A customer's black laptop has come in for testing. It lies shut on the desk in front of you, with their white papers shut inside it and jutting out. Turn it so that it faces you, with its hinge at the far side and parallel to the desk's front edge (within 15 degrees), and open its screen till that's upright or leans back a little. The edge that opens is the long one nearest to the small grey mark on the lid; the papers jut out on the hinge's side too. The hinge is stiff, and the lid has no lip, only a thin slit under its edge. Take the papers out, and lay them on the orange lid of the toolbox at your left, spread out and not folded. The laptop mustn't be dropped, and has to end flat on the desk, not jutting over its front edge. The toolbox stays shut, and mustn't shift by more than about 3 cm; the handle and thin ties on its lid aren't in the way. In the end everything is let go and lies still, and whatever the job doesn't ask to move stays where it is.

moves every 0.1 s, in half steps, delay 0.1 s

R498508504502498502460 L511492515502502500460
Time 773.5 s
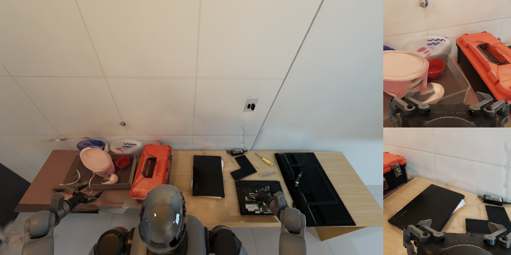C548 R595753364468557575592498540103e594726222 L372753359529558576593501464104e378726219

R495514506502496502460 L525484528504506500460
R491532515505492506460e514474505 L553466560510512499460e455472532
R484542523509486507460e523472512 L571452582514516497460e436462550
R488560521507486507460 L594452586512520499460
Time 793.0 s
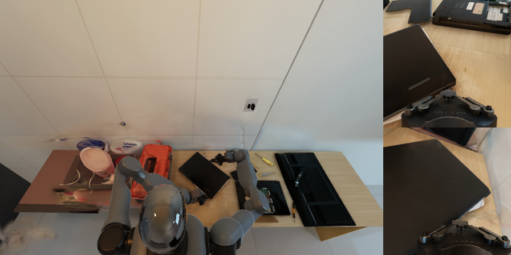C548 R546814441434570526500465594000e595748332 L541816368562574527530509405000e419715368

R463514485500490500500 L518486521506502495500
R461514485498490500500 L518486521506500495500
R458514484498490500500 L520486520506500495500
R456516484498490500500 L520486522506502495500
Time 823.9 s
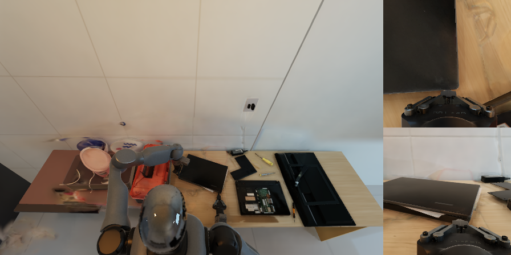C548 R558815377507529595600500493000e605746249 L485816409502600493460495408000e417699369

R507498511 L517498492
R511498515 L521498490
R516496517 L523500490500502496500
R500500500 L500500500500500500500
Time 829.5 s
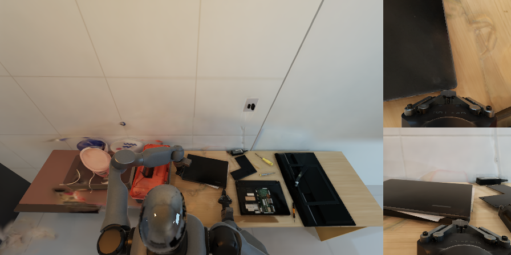C548 R568814385505530595600500495000e610741255 L491816406507600494461497408000e416701369

hold
hold
R500502496502498500500 L502500502500500498500
R499504488 L502500502500502496500
R501516490
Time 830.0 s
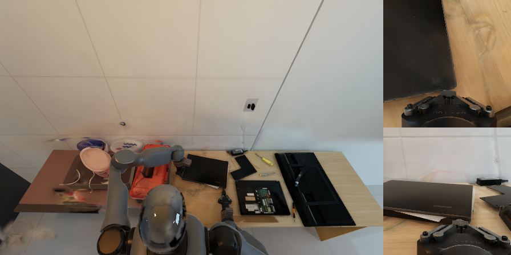C548 R568814385504529596600501495000e610742254 L491816406508599494461497408000e416701369

R504520500 L502500500
R505512510 L504500500
R505504514 L506500497
R503498510 L510500497
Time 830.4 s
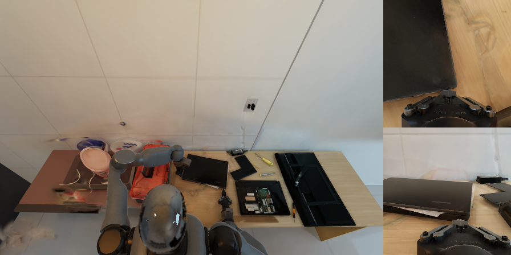C548 R568816386504529596600500495000e609743255 L491816406508599494461498408000e415701369

R503494508 L514500495
R503490510 L516500495
R503486510 L517500492
R505486512 L519498492
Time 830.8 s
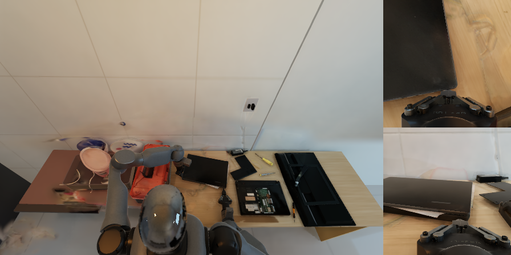C548 R569816386504531595600501495000e610742255 L491816406508600494462498408000e416701369

R505486514 L521498490
R507486513 L521498490499502494500
R507486515 L521498490499502494500
R507488515 L521498490499502494500
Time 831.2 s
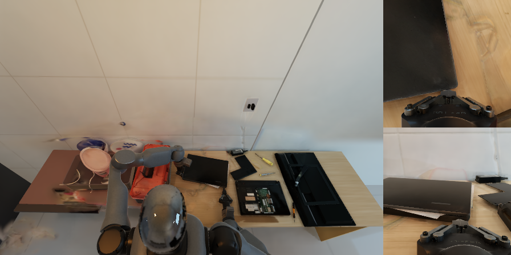C548 R570816387504531595600501495000e610742256 L492816406509599495462498408000e416701369

R507488515 L521498488
R509490515 L521500488
R510490517504498500500 L521500488498504496500
R500500500500500500500 L500500500500500500500
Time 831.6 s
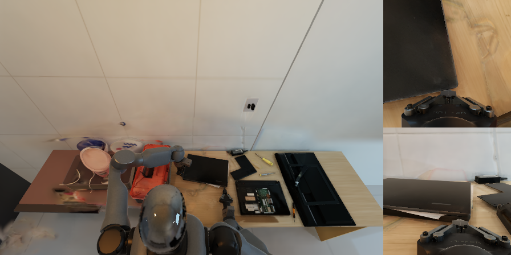C548 R570815388504530595600501496000e611741256 L493816406510599495462499407000e415702369

R500500500500500500500
R496500498
hold
hold
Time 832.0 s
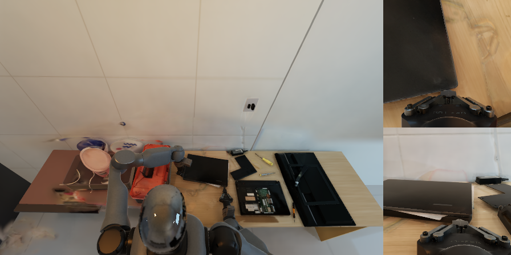C548 R570815388504530595600502496000e611741256 L493816406510599495462499407000e415701368

hold
R499498484500500500540 L486488501
R493496466500500500540 L470476503
R476488458499494488540 L472426502
R464478461498490474540 L486382497
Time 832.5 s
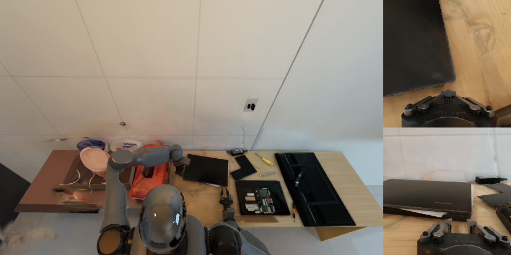C548 R569814384504530595600499496034e611739255 L490811406510599495462499407000e412698367

R458476476497486468540 L494354497
R455476490497484466540 L485354491504502498500
R456476498497484462535 L477354484506502495500
R454474500499484462521e498506502 L470354477506504495500e451398448
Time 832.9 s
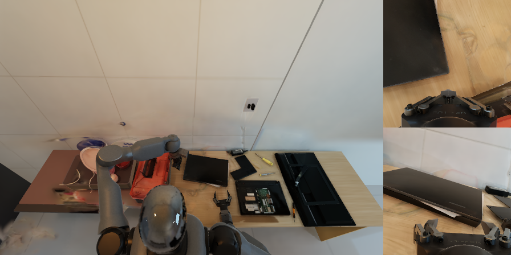C548 R562810380502532595596474507087e613736255 L487783405511599496462500408000e405682362

R452474504499484464510e494514501 L460360475507502491500e442402435
R454478504497486464500 L448364478509498489500
R450476506499488462500 L411404490504482478500
R447478509499488462500 L388436502501468466500
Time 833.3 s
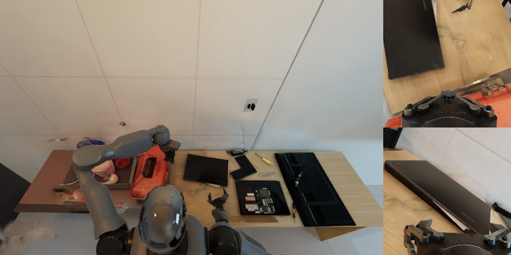C548 R552805381501533594581444519102e612740258 L475752400522598501466509406000e385668345

R445480511499490464500 L362472506499456460500e346546373
R445480513499490462500 L361486500500454458500e363560357
R441484513497490462500 L354498489501450462500
R441482513499490462500 L358502480501450464500
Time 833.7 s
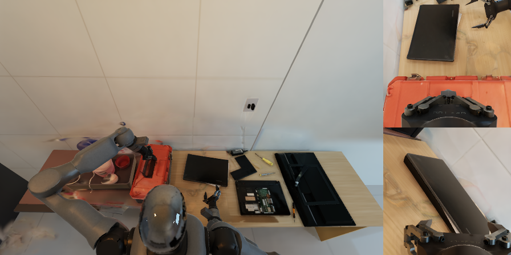C548 R543803383504535594562426525102e607749259 L449748401545588512499514401000e360677321

R443484517499490462500 L363504468503450466500
R461498511494496458500e289608358 L362506462505448469500
R470504523492500451500e301594409 L367508449506448473500
R471510531491500447500e326582461 L370508441506448473500
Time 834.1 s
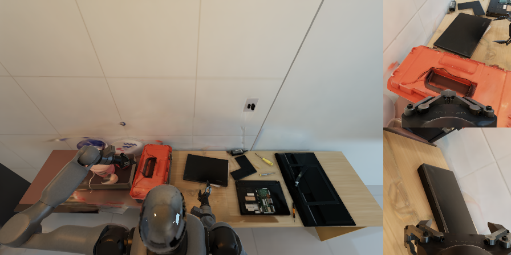C548 R530799387504533594537412529102e582767247 L415749394556574537544511411000e348705281

R474516542491500447500e360574506 L378508430506450475500
R472516553492500453500e397566541 L381508424506448479500
R478512548496500472500 L388508413507448483500
R487508539499500486500 L393510405507446485500e601552345
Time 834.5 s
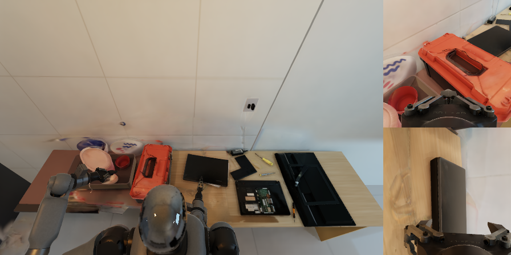C548 R525801396514534593508406534102e561778247 L389751378548563561576505435000e359729247

R496508526499500494500e450516506 L410510409505452488500e598514361
R498504520e451510496 L422514412501458494500
R505506510 L448508438502472496500
R505504508 L469504463500482498500e540476450
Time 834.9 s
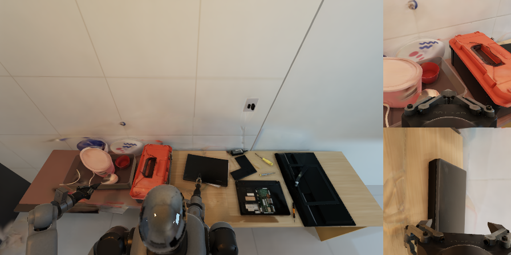C548 R525802400515534593505406534102e554781250 L373753362531558575592501461000e376735224

R500500504e486502499 L486502483500492500500e514468473
Re486502497 L495506490
hold
hold
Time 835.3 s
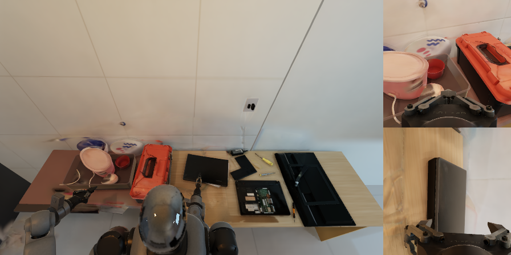C548 R525802401515534593506406534102e553781250 L372753360529558576593501464000e380732220

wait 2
R501500506
R501500510
R501500512
R501500510
R501500508
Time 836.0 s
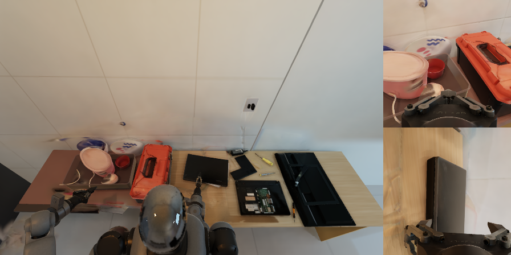C548 R525802402515534593506406534102e552782251 L372753359529558576593501464000e380732220

R501500508e480504502
R501500510e478504502
R503502508
R501502506
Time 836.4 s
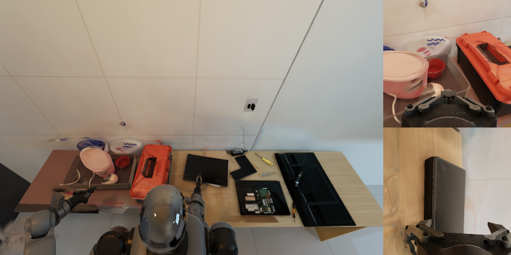C548 R525802403515534593506406534102e550782251 L372753359529558576593501464000e380732220

hold
hold
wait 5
R500494502
R501490506
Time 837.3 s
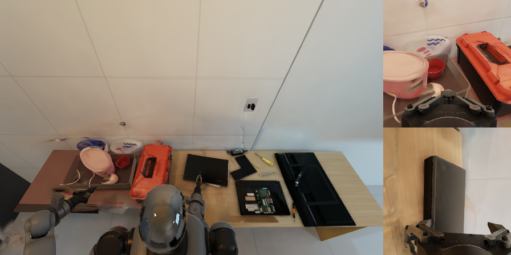C548 R525802404515535593506406534102e550783252 L372753359529558576593501464000e380732220

R503476512504500500500
R504464518508500497500
R503444516514500497500
R503424516518500496500
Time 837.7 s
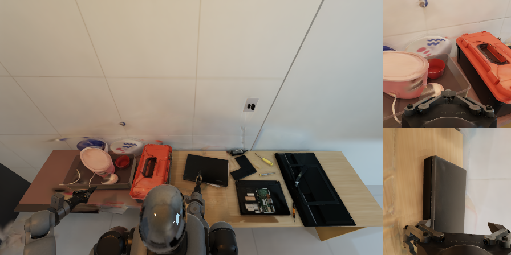C548 R525801405515535593505406534104e550783253 L372753359529558576593501464000e380732220

R505408516522500496500
R508402517524502496500
R510392525528502496500
R511390529528502496500
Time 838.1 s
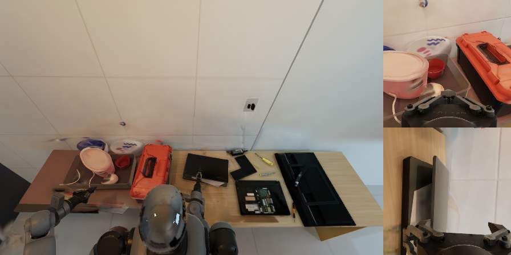C548 R525786408516522596503402522104e551784255 L372753359529558576593501464000e380732220

R511398535526500496500
R511402539526500496500
R514408545524500496500
R514416551522502496500
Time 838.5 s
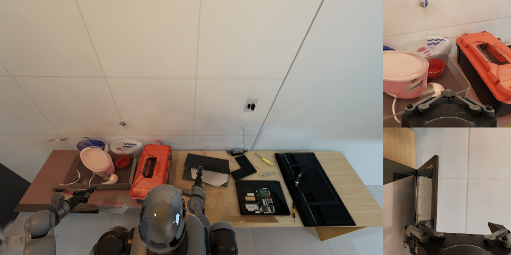C548 R526769415516507599501400507104e551786262 L372753359529558576593501464000e380732220

R515426561514502499500
R516434567
R516440571
R517448575
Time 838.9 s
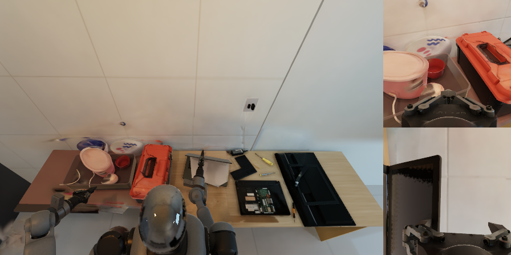C548 R529757428516502599500400502104e550788277 L372753359529558576593501464000e380732220

R517456579e514500595
R517464581e520494595
R517474583
R517480583
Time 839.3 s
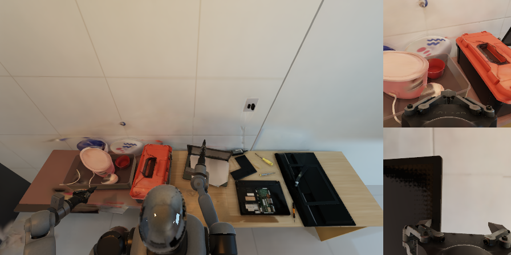C548 R531750444516501599500400501104e551788295 L372753359529558576593501464000e380732220

R517490579
R514496573e514484565
R513502559e519484553
R510504547
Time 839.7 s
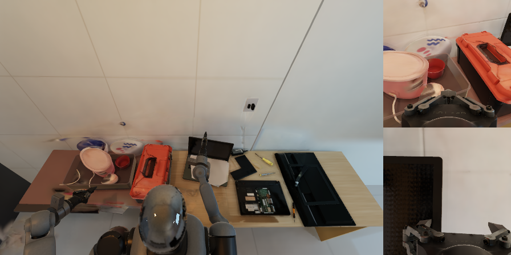C548 R534749459516501599501400500104e552786307 L372753359529558576593501464000e380732220

R509504529
R506504520
R505502510
R504502504e508496505
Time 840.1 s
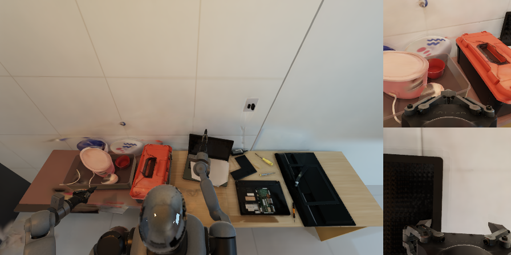C548 R535749463516500599500400500104e553785311 L372753359529558576593501464000e380732220

hold
hold
hold
R505508484498500500460
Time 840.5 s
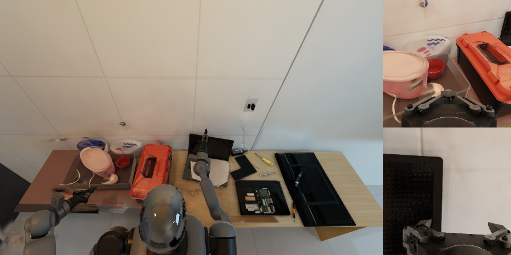C548 R535749463516500599500400500104e554784311 L372753359529558576593501464000e380732220

R509516467494500501460
R514534429488500501460
R521542398486500501466
R522550382484500503478
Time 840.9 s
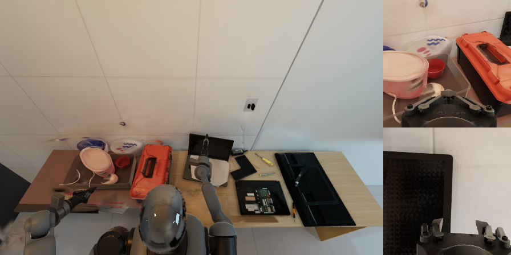C548 R537755453516507598501400507057e557786303 L372753359529558576593501464000e380732220

R524550378484500503489
R523550376484500503500
R523552376482500504500e503494367
R524556380482500504500e492486364
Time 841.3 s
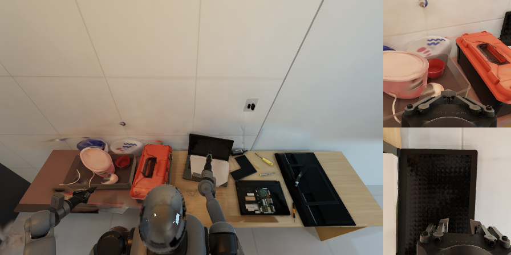C548 R542766429516519597502402519041e564786280 L372753359529558576593501464000e380732220

R526560381482500506500
R528568385480500504500
R531572389478500504500
R533582397478500504500e500446384
